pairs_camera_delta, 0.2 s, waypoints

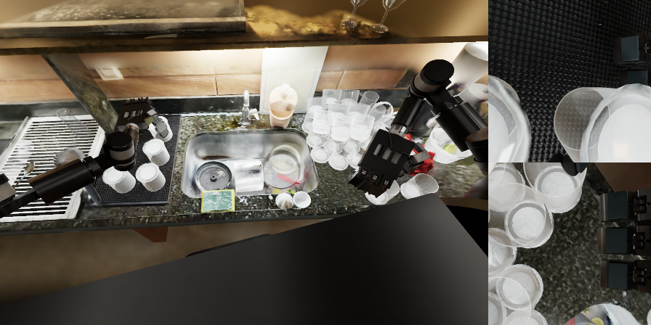R 457 60 714, 31 26 92, 89 -41 -19, 34, tips -112 -66 130, -103 -104 130, -79 -122 129, -56 -142 123. L -367 -141 913, 14 59 80, -74 -47 48, 56, tips -109 53 139, -133 142 130, -96 147 133, -66 157 127. Base. Head -14 57. Camera 767, 0 -54 -84

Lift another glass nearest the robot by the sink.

R: position x=+2 y=+1 z=+1 rotation rx=+0.0 ry=+0.1 rz=+0.0 grip=-1 thumb thumb_x=+0 thumb_y=+0 thumb_z=+0 index index_x=+0 index_y=+0 index_z=+0 middle middle_x=+0 middle_y=+0 middle_z=+0 ring ring_x=+0 ring_y=+0 ring_z=+0 | L: position x=+0 y=+2 z=+3 rotation rx=-0.1 ry=+0.0 rz=+0.0 grip=-2 thumb thumb_x=+0 thumb_y=-1 thumb_z=+0 index index_x=+0 index_y=+0 index_z=+0 middle middle_x=+0 middle_y=-1 middle_z=+0 ring ring_x=+0 ring_y=+1 ring_z=+0 | base forward=+0 left=+0 turn_left=+0.0 | head pan=+0.0 tilt=-0.1
